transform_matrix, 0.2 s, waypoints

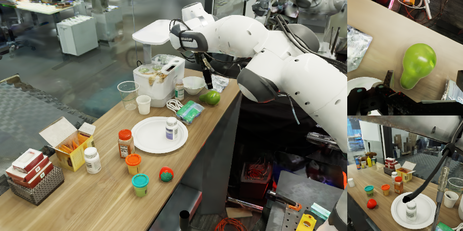R 587 -425 98, -26 -11 -96, -44 90 1, 83. Camera 201 630 702, 39 -72 -57, -88 -47 0
matrix: -0.862 -0.436 -0.260 0.587 -0.421 0.900 -0.114 -0.425 0.284 0.011 -0.959 0.098; gripper: 0.083

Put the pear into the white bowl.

matrix: -0.869 -0.430 -0.247 0.571 -0.414 0.903 -0.114 -0.430 0.272 0.004 -0.962 0.028
